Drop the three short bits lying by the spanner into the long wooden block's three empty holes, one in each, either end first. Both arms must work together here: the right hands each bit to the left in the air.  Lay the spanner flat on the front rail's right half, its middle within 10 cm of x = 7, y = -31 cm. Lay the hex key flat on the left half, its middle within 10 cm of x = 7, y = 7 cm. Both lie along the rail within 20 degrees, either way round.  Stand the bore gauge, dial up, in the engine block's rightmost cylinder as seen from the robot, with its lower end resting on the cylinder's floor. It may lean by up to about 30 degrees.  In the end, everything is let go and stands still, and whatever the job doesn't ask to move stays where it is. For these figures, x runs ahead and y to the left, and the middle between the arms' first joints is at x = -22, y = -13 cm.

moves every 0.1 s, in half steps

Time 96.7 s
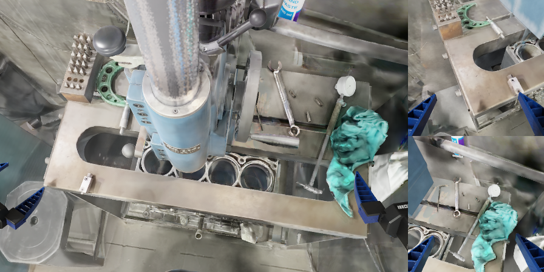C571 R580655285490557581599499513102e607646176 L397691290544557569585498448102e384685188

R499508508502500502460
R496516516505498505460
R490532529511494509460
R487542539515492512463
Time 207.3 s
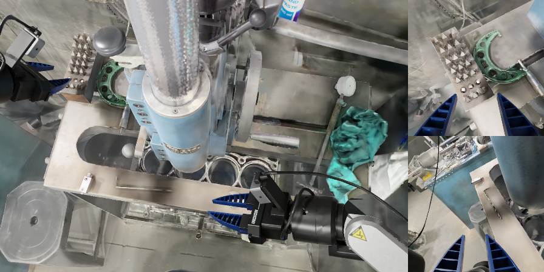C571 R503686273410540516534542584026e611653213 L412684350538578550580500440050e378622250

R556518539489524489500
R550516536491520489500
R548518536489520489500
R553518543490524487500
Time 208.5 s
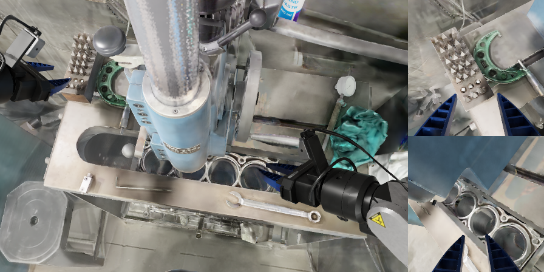C571 R532695296436565541576543550026e611638213 L412684350538578550580500440050e378622250

R551508543490522487500
R544506538491518489500
R539504539493518491500
R551510547489522489500
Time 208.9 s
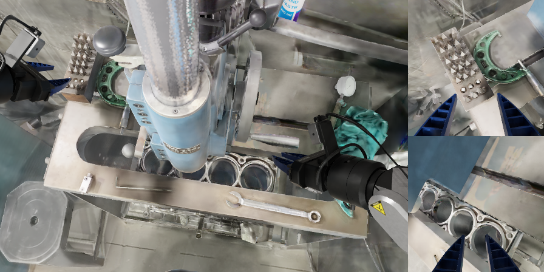C571 R542697304449574544585539534026e610639217 L412684350538578550580500440050e378622250

R541506539493518489500
R539504539493518489500
R549508542490522487500
R541504541491518491500
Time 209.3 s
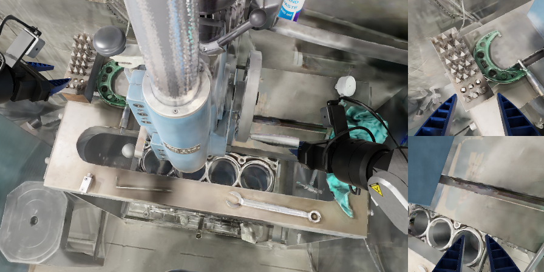C571 R550699311461580545592533520026e609641223 L412684350538578550580500440050e378622250

R539504541491518491500
R551508545490522487500
R539506539493518489500
R539504539493520491500
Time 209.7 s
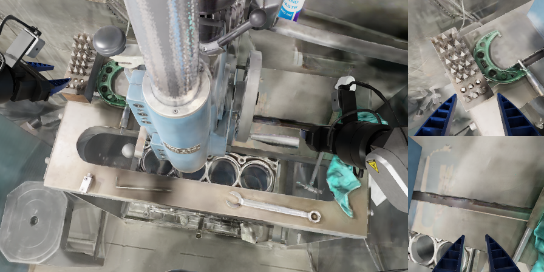C571 R560700320475586545596526504026e606643232 L412684350538578550580500440050e378622250

R549508544489522489500
R541506539491518489500
R539506539491520489500
R549508544489524489500
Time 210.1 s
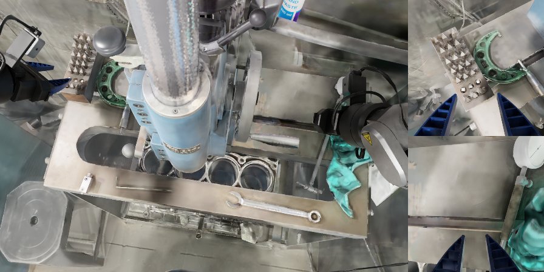C571 R570702328489591541598517487026e601643240 L412684350538578550580500440050e378622250

R540506537491518491500
R538506535491518491500e467478542
R542506535491518489500e462474544
R540502535493516489500
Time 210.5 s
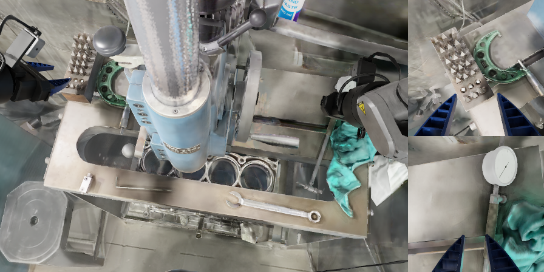C571 R578704335501593536596509474026e594641249 L412684350538578550580500440050e378622250

R523502523495510493500
R518504516495510495500
R520502517497510496500
R518502516497508496500e475480519
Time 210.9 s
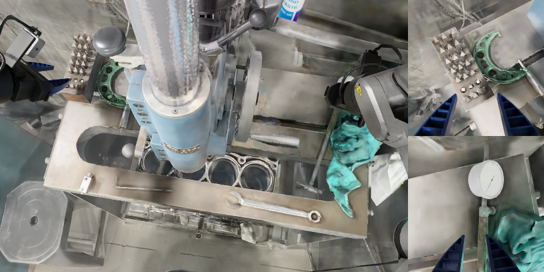C571 R582704339506594532594505467026e589640254 L412684350538578550580500440050e378622250

R517502512497506496500e478478515
R519500510497506494500
R509500507
R507500507
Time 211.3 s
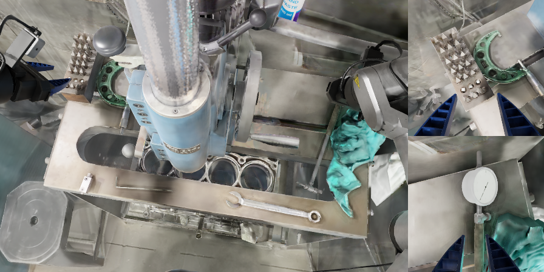C571 R584705341509595530593502464026e585638257 L412684350538578550580500440050e378622250

R509500507498504498500
R509502505
R507502507498504498500e485486508
R507502505e487484506
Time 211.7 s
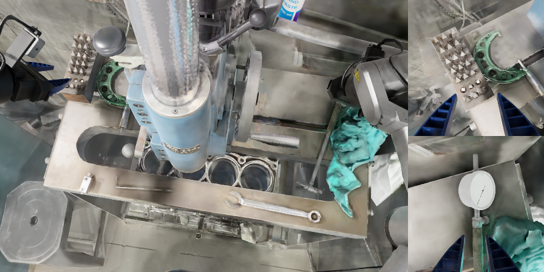C571 R586705342511595529592501461026e583637259 L412684350538578550580500440050e378622250

R510498503
R504498500
hold
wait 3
R500510498
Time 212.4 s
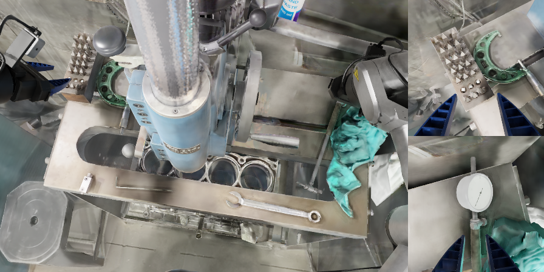C571 R586705343512595529592501461026e582636259 L412684350538578550580500440050e378622250

R500520498
R500532496
R503532494
R501526494
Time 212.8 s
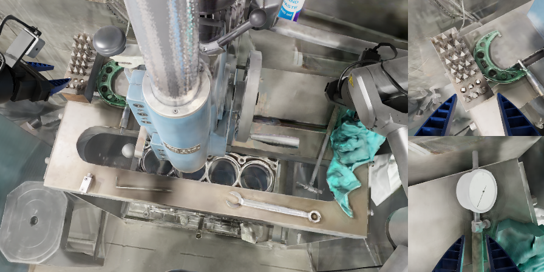C571 R585710342511595529592501462026e583638259 L412684350538578550580500440050e378622250

R502522496
R502520498
R502518496e498496500
R500516498e498494500
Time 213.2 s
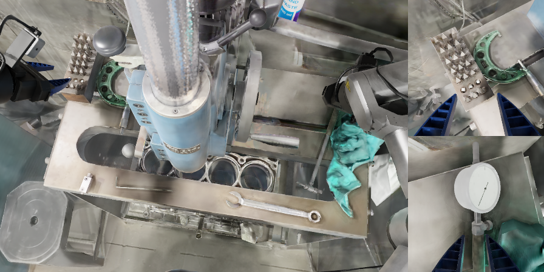C571 R585714342511595529592501462026e583639259 L412684350538578550580500440050e378622250

R506506499
R502506500
R500508500
R500512498
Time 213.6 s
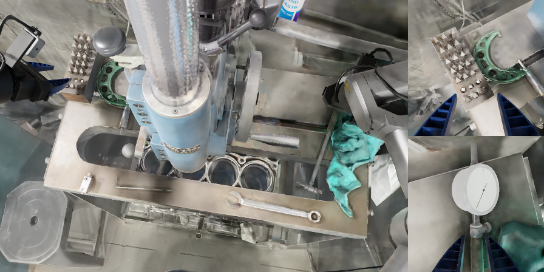C571 R586715342511595529592501461026e583639259 L412684350538578550580500440050e378622250

R500512498
R500508498498500500475
R500504498500500500475
R500504498500500500486
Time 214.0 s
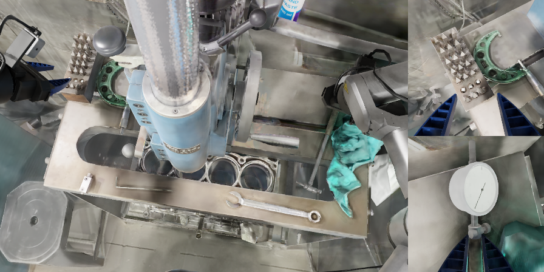C571 R586715342512595529592501461016e583639259 L412684350538578550580500440050e378622250

R500504498500500500486
R502504498500500500486
R502502498
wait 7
R498496498
R496490498
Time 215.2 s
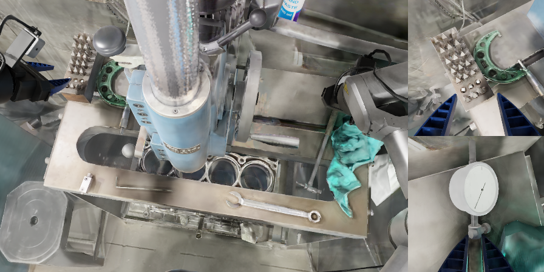C571 R586715342511595529592501462016e583639259 L412684350538578550580500440050e378622250

R492476499
R488460502
R476442499504498502490
R467434492505496505490
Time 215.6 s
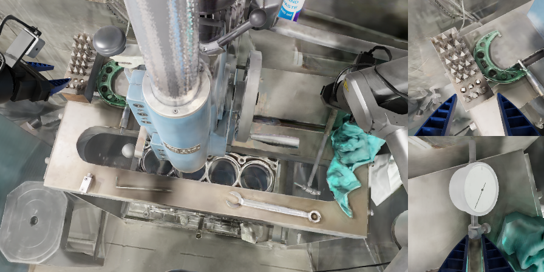C571 R582709340511595529593501462016e584635257 L412684350538578550580500440050e378622250

R460430479509490509490
R455428470513488512490
R454430464518484514490e557454431
R450430462522478519490e559460419
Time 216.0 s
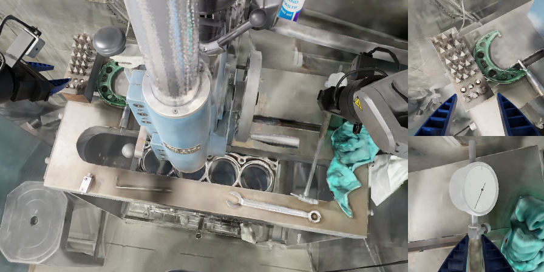C571 R573697333498593537595514472016e593628246 L412684350538578550580500440050e378622250

R460432463524478517490
R463434471528478518490
R467440478530478518490
R474444481528478516490
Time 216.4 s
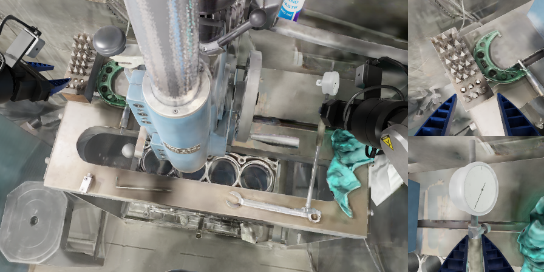C571 R565685327479583552595529492016e603625231 L412684350538578550580500440050e378622250

R479446487528480516490
R481448492530480516490
R485452494530482516490
R485454494530482516490
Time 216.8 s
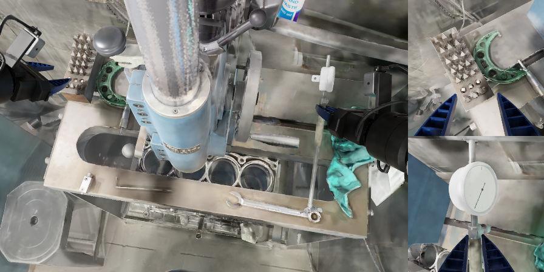C571 R560676325461567563591539514016e607625219 L412684350538578550580500440050e378622250

R487456494531482514490
R488460497531482514490
R488462499530482516490
R490462499528484516490
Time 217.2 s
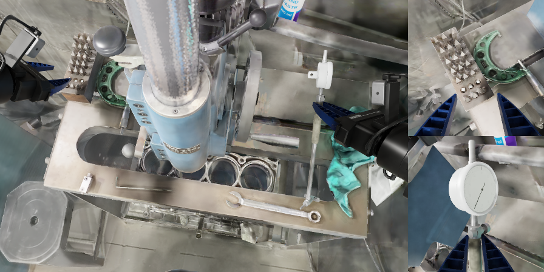C571 R556668324444548568582544537016e609626212 L412684350538578550580500440050e378622250

R492464501529484514490
R492464503531484514490
R490466503529484514490
R486468502527482513490
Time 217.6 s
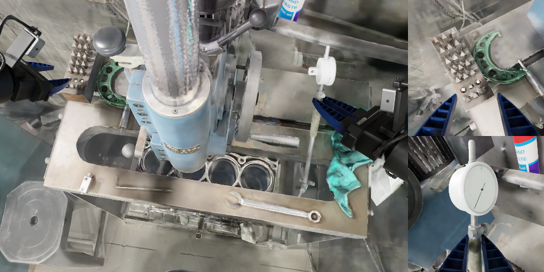C571 R554662324432527568572541556016e610629212 L412684350538578550580500440050e378622250

R479470503526482515490
R479472505526482515490
R471486502523484513490
R469496502519486512490
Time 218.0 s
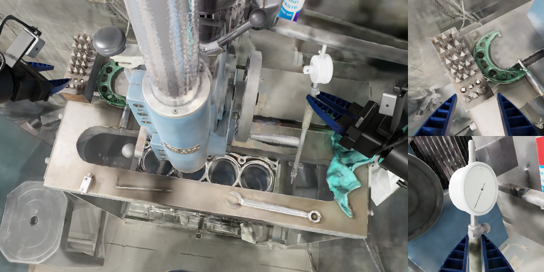C571 R549659325422509562561535571016e610636216 L412684350538578550580500440050e378622250

R462514499513488512490
R458526499511492509490
R458530497507494509490
R464524498503494508490
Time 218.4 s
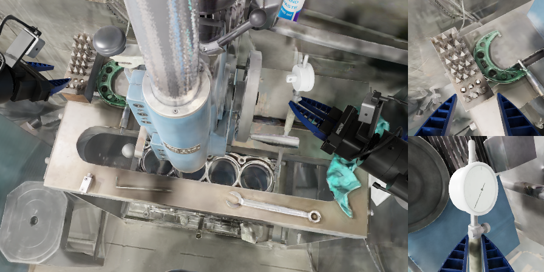C571 R541665324419501558555534576016e610644220 L412684350538578550580500440050e378622250

R472516499503496506490
R482504500
R484502498
R482502498504496502490
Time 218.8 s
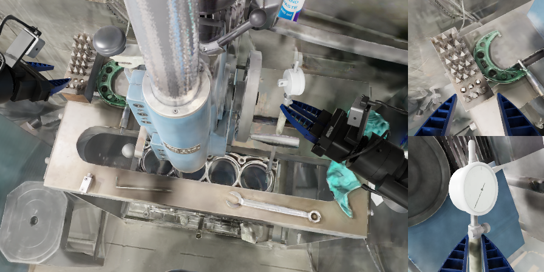C571 R538669324418499557553534577016e610647222 L412684350538578550580500440050e378622250

R482502498503496504490e497524506
R488500500
R492498501
R492496499
